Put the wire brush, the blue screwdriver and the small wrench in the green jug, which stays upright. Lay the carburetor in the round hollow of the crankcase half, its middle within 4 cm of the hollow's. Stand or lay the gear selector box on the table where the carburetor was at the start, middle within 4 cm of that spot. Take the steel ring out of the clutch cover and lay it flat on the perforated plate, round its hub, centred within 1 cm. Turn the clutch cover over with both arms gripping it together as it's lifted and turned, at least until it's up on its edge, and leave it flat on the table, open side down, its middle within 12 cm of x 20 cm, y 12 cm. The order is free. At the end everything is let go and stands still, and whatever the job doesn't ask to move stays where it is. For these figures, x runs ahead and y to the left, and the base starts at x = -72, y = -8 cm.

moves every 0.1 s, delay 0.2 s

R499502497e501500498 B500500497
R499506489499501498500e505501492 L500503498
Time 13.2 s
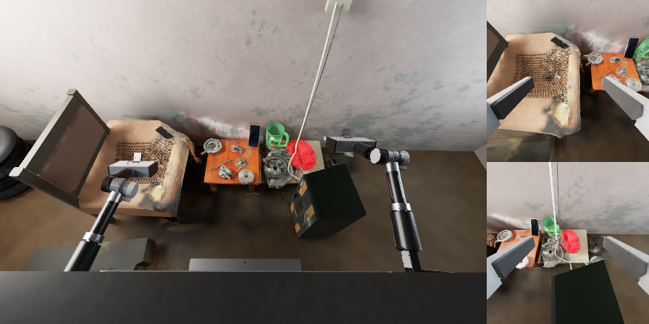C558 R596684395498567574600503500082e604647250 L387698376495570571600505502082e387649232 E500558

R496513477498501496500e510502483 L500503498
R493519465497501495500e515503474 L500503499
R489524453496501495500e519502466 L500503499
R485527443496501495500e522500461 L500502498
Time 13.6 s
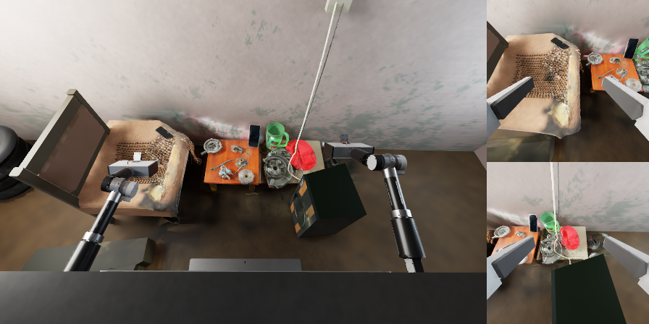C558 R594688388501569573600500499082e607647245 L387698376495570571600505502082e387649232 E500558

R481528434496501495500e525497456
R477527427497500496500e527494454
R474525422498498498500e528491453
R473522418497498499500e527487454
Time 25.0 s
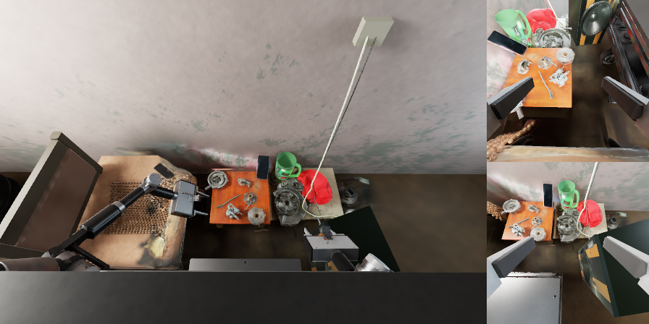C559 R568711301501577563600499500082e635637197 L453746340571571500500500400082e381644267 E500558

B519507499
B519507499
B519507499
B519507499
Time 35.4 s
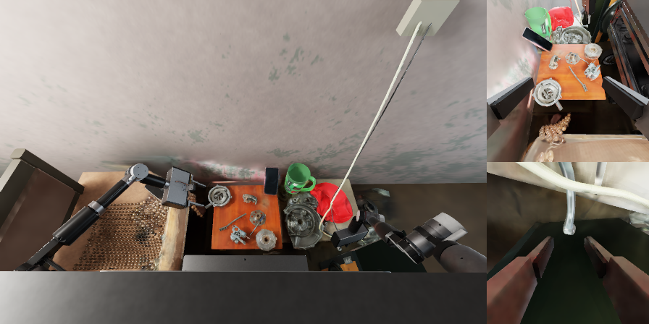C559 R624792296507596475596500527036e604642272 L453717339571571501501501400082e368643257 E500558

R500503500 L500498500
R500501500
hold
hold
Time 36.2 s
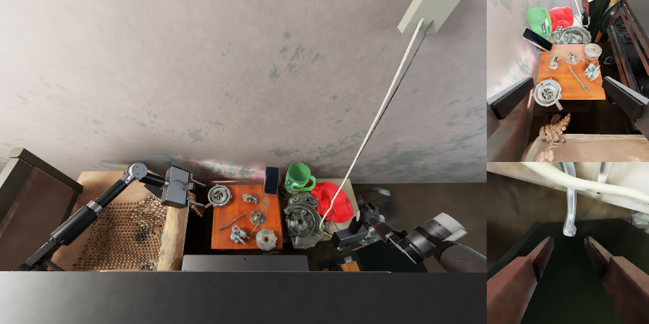C558 R626791298508596475596500528036e606643274 L454715339571571502502501400082e369643256 E500558

R500507499499500500500
R501512499498500499500
R502515500
R501513500499500500500
R500513499498500500500 L500498500
R501514499498500499500 L500496500
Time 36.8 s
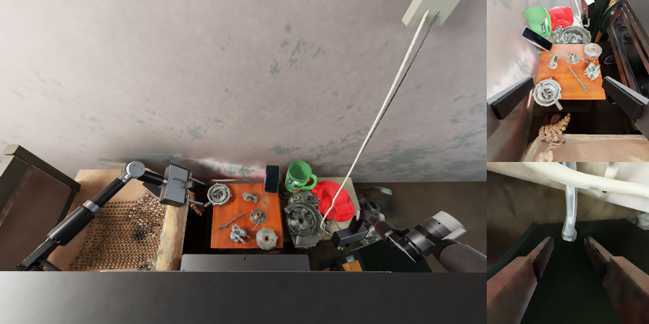C559 R626793293507596472597500526036e606644271 L455713337571571501501501400082e367645255 E500558

R502516500498500499500 L500495500
R500510500 L500495500
R500504501500501500494 L500495499
R500500500500500500494 L500492499
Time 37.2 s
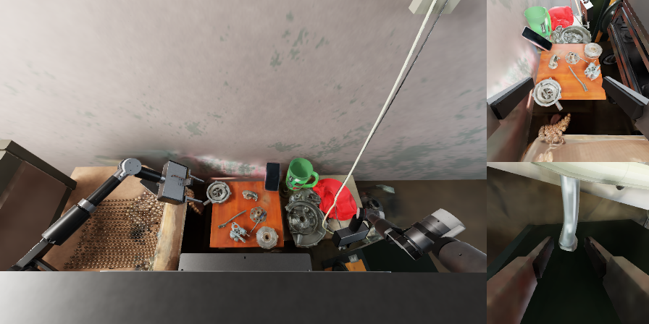C558 R626792299509595470596500529036e605643277 L453708339571571503503501400082e366644254 E500558

R500500500500500500487 L500493500
R499501500500500500487e504502496 L500495500
R500501500500500500487e505502495 L500497500
R502501499500499499488
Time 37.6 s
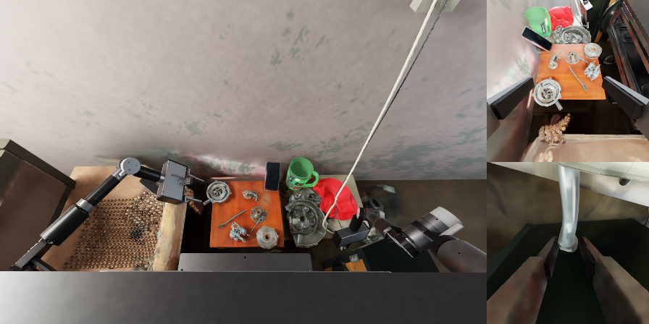C558 R626791299509595470596500528022e604643278 L453706338571571503503501400082e366644254 E500558

R499500501500501500489
R499500500500500500494
R500501500500500500494
R498492502500500500494e474481533
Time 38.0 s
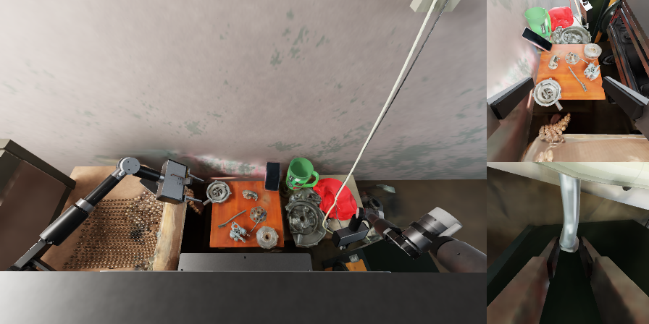C558 R626791298509595470596500529020e603643279 L453705338571571503503501400082e366644254 E500558

R497489502500500500504
R487482503
R491475503
R489468504
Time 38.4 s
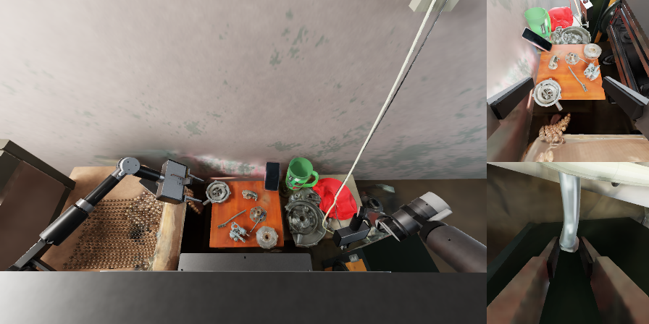C558 R625787298510595469596500529020e594634291 L453705338571571503503501400082e366644254 E500558

R481470506500497500500
R475472506500493500500
R477482506501493501500
R484492504500495500500
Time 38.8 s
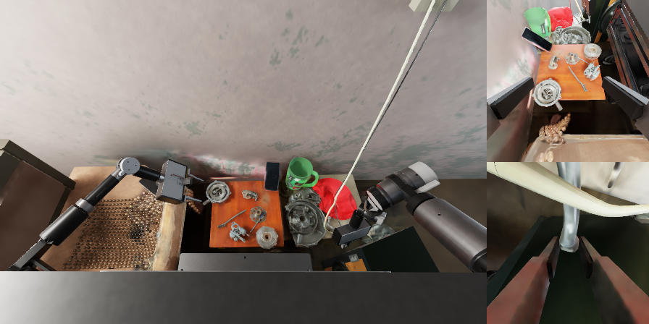C558 R620776299511595469595500533020e583623302 L453705338571571503503501400082e366644254 E500558

R487495503500495500500
R487495503500494500500
R487495503500495500500
R490497502501496500500
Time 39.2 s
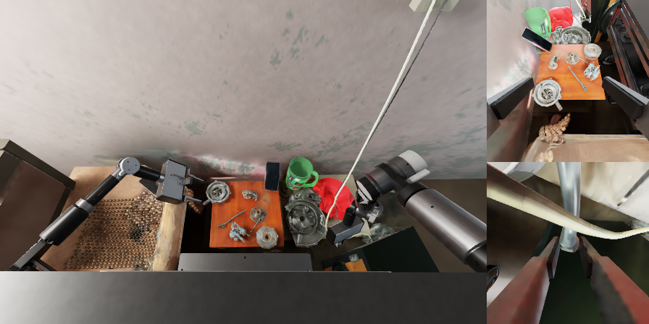C558 R612772300513595471591500541020e575617306 L453705338571571503503501400082e366644254 E500558

R491497502501496500500
R489495502500495500500
R488495503500495500500
R488495503500495499500
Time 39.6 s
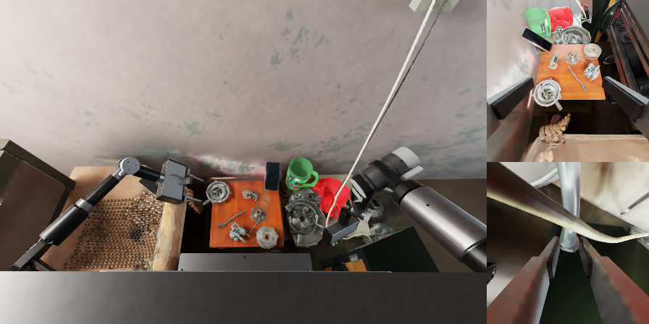C558 R607770300515595472588500548020e570615306 L453705338571571503503501400082e366644254 E500558

R487495502500494499500
R490496502500495500500
R491496503500496500500e497493504
R490495503500495500500e496491504
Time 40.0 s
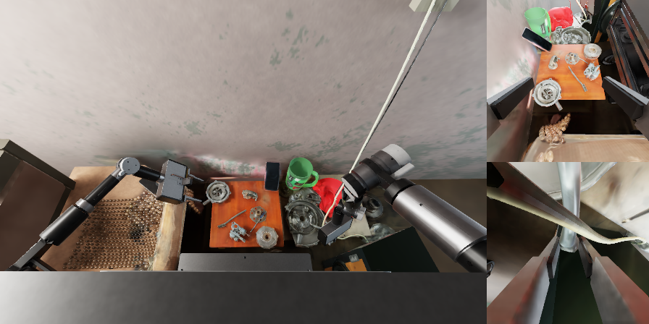C558 R602768301517595473584500554020e564612306 L453705338571571503503501400082e366644254 E500558

R488494504500495500500
R488494503500494500500
R487494503500494500500
R491496502500496500500
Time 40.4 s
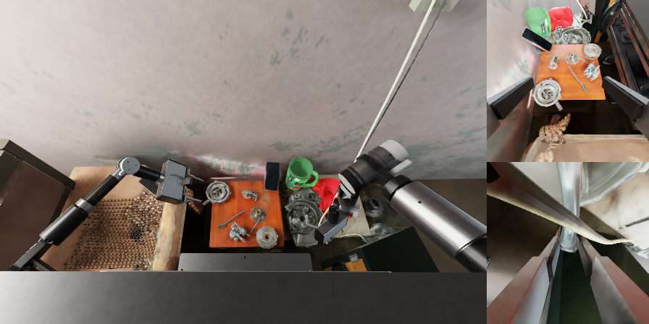C558 R597766302520595475580499560020e561609307 L453705338571571503503501400082e366644254 E500558

R487487507500490500500e491484506
R481477512500484500500e483473508
R475473515500483501500
R477472515500482501500
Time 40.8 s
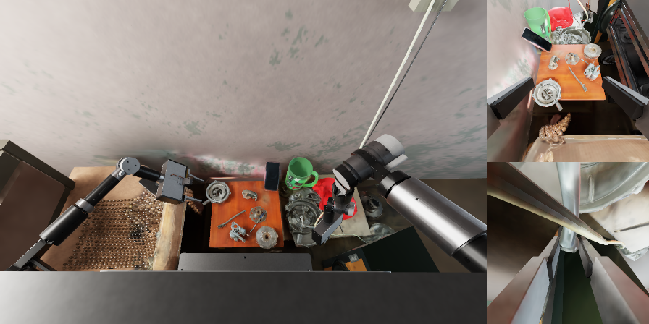C558 R593760304524595478571499570020e555603307 L453705338571571502503501400082e366644254 E500558

R482478512500485500500
R483483510500488500500
R491490506500493501500
R496496503500497501500
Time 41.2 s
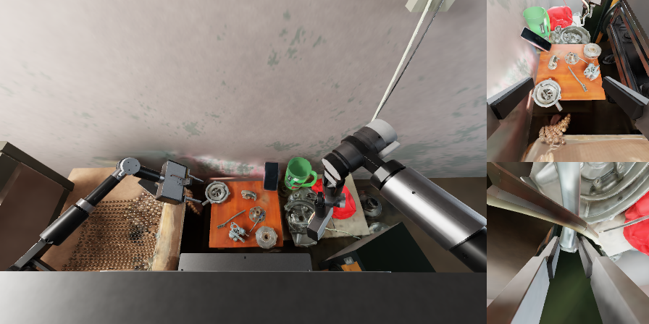C558 R586751308529594483555498583020e548595308 L452706338570571503503500400082e366643254 E500558

R498499501 L500502500
R498499501 L500503500
R498499501 L500503500
R498499501
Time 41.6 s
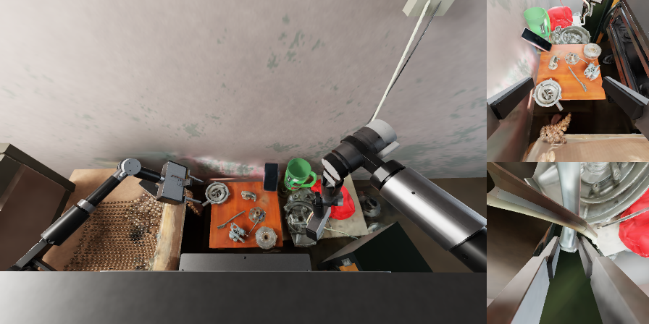C558 R585753305528594483556498583020e548595305 L453708337570571501502500400082e365644254 E500558

R499499501
R499499502
R498499501
R498499501
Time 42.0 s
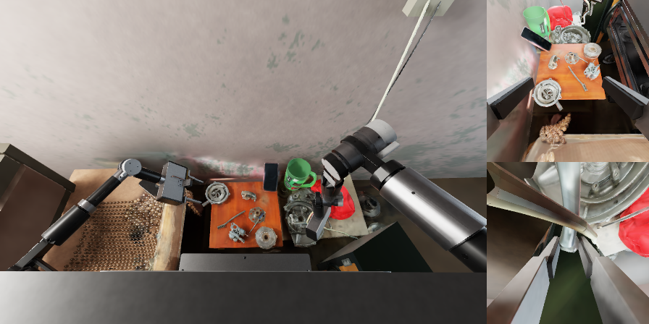C558 R585753305528594483556498583020e548595305 L453709337570571502502500400082e365644254 E500558

R499499502
R499499502
R501502499500501501500
R504504496500505501500
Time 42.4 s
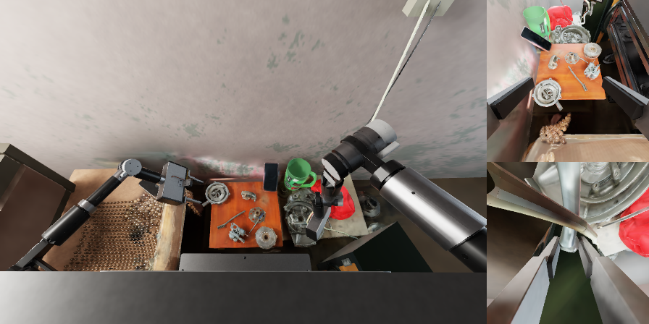C558 R585753305528594483556498583020e548595305 L453709337570571502502500400082e365644254 E500558

R506504495499507500500
R508505495500508500500
R508506495500508500500e517503508
R508505493499508500500e519503508
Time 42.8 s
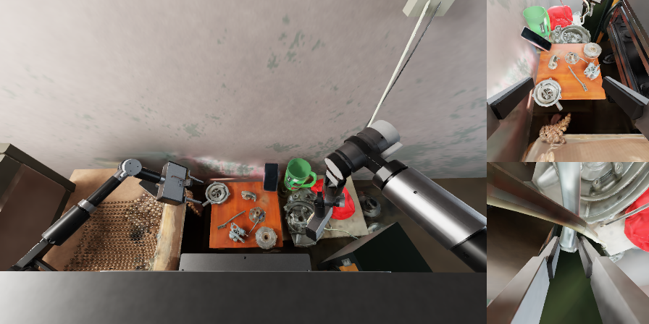C558 R586755304525595481565498576020e552596306 L453709336570571502502500400082e365644254 E500558

R508505494500509500500
R509505494500509500500
R508504494500509500500
R507504494500509499500
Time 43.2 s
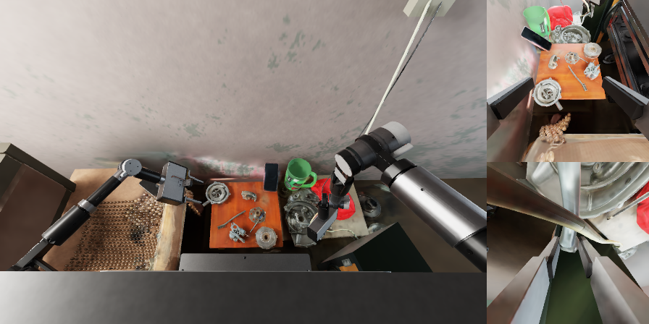C558 R589757301522595477574499567020e558598308 L453709337570571502502500400082e365644254 E500558

R504503492500509500500
R502502492500509500500e515499506
R501500492500509500500
R500500492500508500500
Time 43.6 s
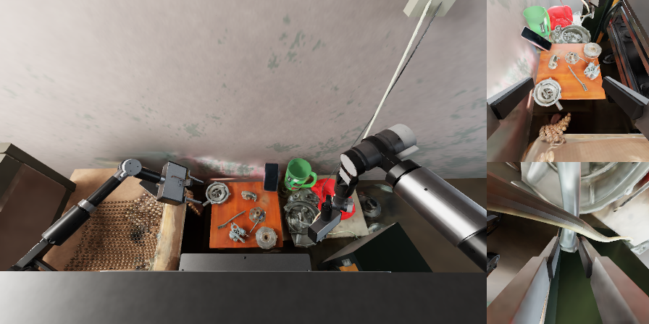C558 R589759298519595474583499556020e562599309 L453709337570571502502500400082e365644254 E500558

R501500495500505500500
R500500495500504500500
R500500494500506500500
R501500494499506500500
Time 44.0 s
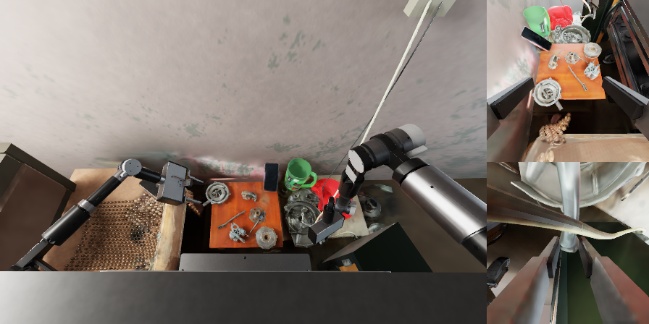C558 R589759296516595473588498548020e566599311 L453709337570571502502500400082e365644254 E500558

R501499495499505500500
R501499496500505500500
R501500495500505500500e510499504
R500500495500504499500
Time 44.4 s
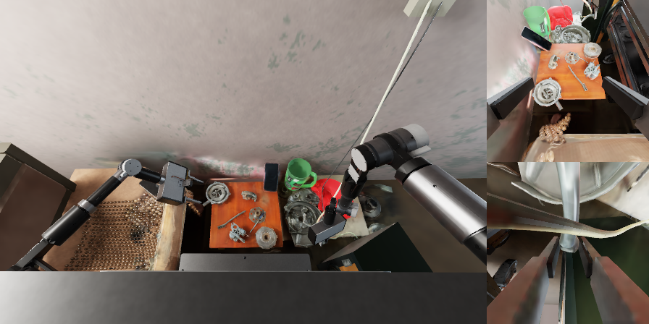C558 R589759294513595472592499540020e568599312 L453709337570571502502500400082e365644254 E500558

R500500496500504500500
R500500496500504500500e510499503
R501500495500504500500
R500500494500504500500
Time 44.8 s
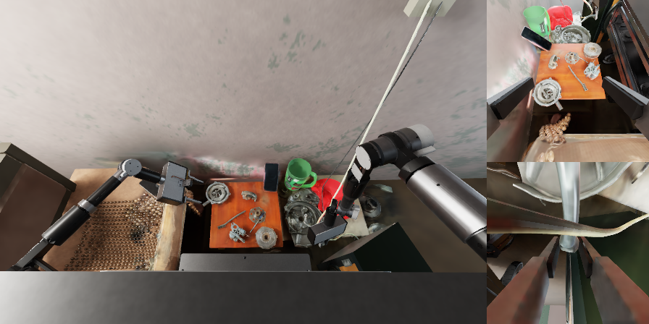C558 R588760292512595471594498533020e571599313 L453709337570571502502500400082e365644254 E500558

R501500494500504500500
R500500495499504500500
R500499495499505500500
R501500496500503500500
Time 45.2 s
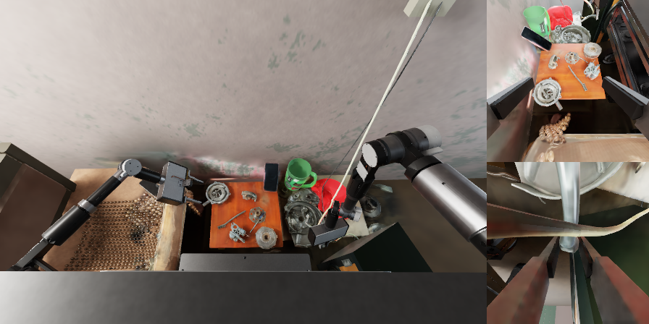C558 R588760291510595471596498528020e574599313 L453709337570571502502500400082e365644254 E500558

R501500498
hold
R502499499
R502499499
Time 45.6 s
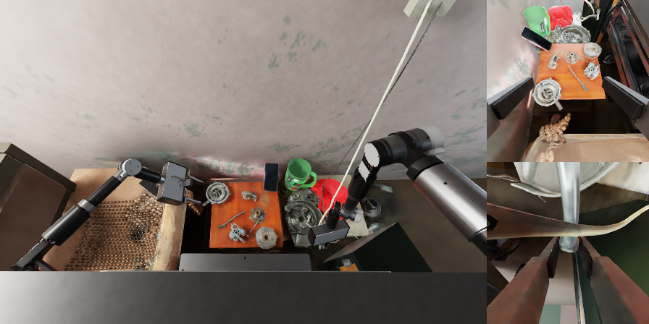C558 R588760290509595470597498524020e575599314 L453709337570571502502500400082e365644254 E500558

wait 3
R499500500500504500500
R497500501501508500500
R497499502501510500500
R497499502501511500500
R497499503502510499500
R497499503502510499500
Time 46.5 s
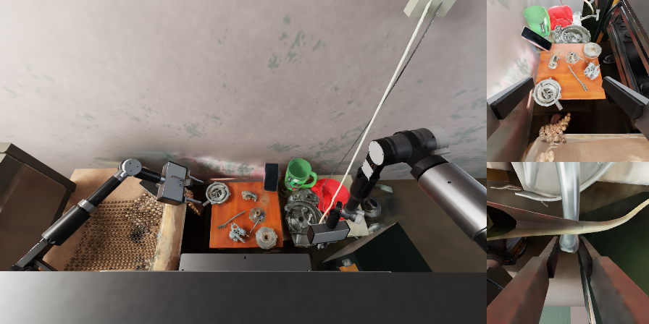C558 R586760290504596471600498510020e578599315 L453709337570571502502500400082e365644254 E500558

R496499502501511500500
R496499503501510500500
R499499501501506500500
R499499501501506500500
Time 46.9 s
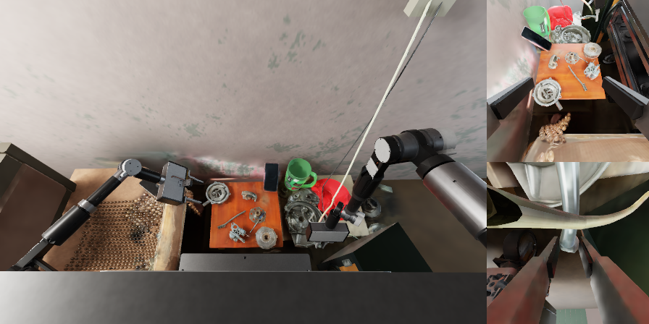C558 R584760291501596472600498495020e582598315 L453709337570571502502500400082e365644254 E500558

R499500502501508500500
R499500501500507500500
R499499501500507499500
R499499503501508499500
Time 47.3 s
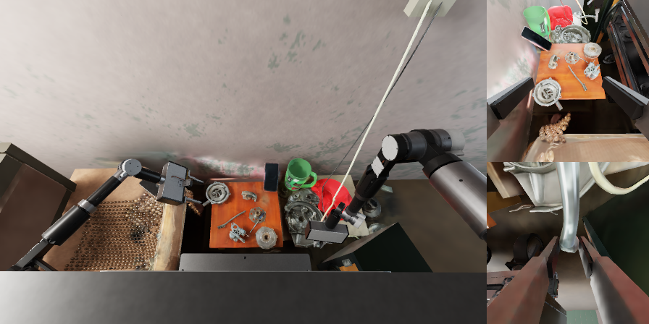C558 R582760291497596473599499486020e586598316 L453709337570571502502500400082e365644254 E500558

R499500502501507500500e514499501
R499500502501508500500e516500501
R499500502501509500500
R500499501501506499500
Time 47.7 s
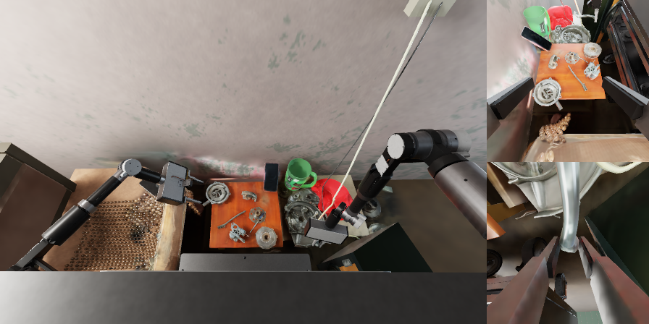C558 R580759293495597475597499475020e589597317 L453709337570571502502500400082e365644254 E500558

R500499501501507499500
R498500501501509500500
R500500501500505500500
hold
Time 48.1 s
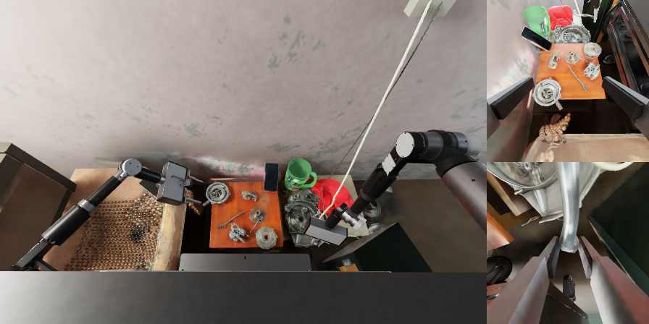C558 R579759294492597478594499465020e594597317 L453709337570571502502500400082e365644254 E500558

R502500500
R502500500
R502500500
hold
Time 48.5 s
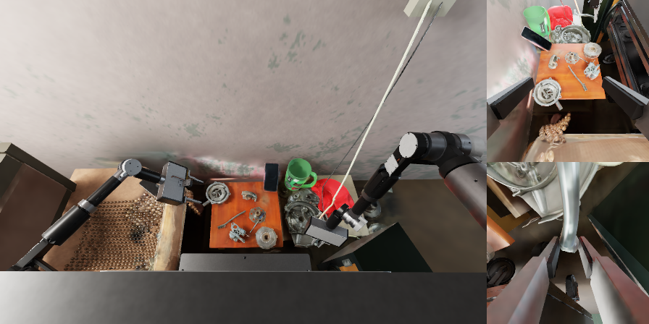C558 R580760293492597477593499463020e593597317 L453709337570571502502500400082e365644254 E500558

hold
R497498498500495500500
R493497497499490500500
R491497497498488500500
R491497497498487500500
R494498498499491500500
R495498499499492500500
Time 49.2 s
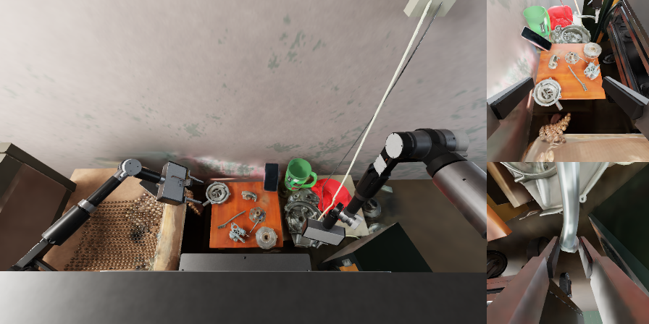C558 R576758291496596474598498479020e585597316 L453709337570571502502500400082e365644254 E500558

R494498498499490500500
R493498498499490500500
R495499498499495500500
R496499499500495500500
